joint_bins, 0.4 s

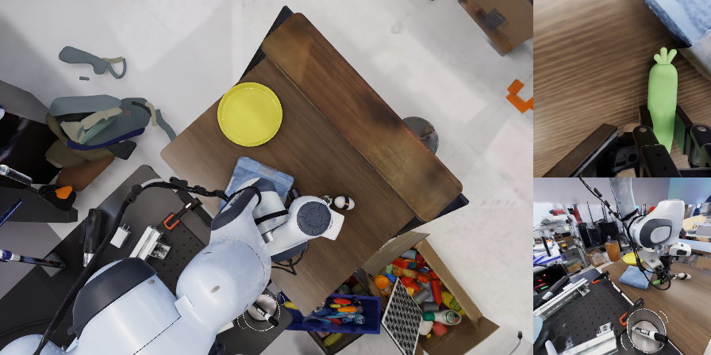R joints -2 41 -5 -121 10 163 5, 550 -76 13, 0 0 -100, 34 94 0, 20. Camera 506 16 1145, 3 4 -100, 74 -67 0

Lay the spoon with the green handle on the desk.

128 128 128 128 128 128 128 1
